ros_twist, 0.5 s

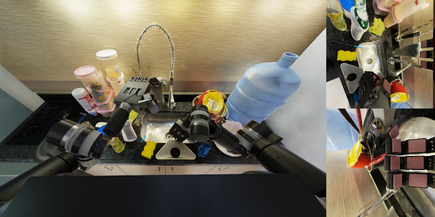R 497 -192 93, -10 -65 -75, 74 46 -49, 0, tips -17 95 156, -21 82 113, -26 101 90, -22 120 66. L 496 53 330, 30 -91 -28, -86 -39 32, 117, tips -33 -92 164, 54 -218 212, 49 -244 186, 46 -262 153. Base. Camera 110 2 724, 67 -1 -75, -1 -100 0

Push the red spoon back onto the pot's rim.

right_twist: {linear: {x: 0.026, y: -0.019, z: -0.050}, angular: {x: -0.31, y: 0.09, z: 0.11}}
right_gripper: {position: 0.000}
right_thumb: {thumb_x: 0.000, thumb_y: 0.000, thumb_z: 0.000}
right_index: {index_x: 0.000, index_y: 0.000, index_z: 0.000}
right_middle: {middle_x: 0.000, middle_y: 0.000, middle_z: 0.000}
right_ring: {ring_x: 0.000, ring_y: 0.000, ring_z: 0.000}
left_twist: {linear: {x: 0.000, y: 0.000, z: 0.000}, angular: {x: 0.00, y: 0.00, z: 0.00}}
left_gripper: {position: 0.117}
left_thumb: {thumb_x: 0.000, thumb_y: 0.000, thumb_z: 0.000}
left_index: {index_x: 0.000, index_y: 0.000, index_z: 0.000}
left_middle: {middle_x: 0.000, middle_y: 0.000, middle_z: 0.000}
left_ring: {ring_x: 0.000, ring_y: 0.000, ring_z: 0.000}
cmd_vel: {linear: {x: 0.001, y: -0.001}, angular: {z: 0.000}}
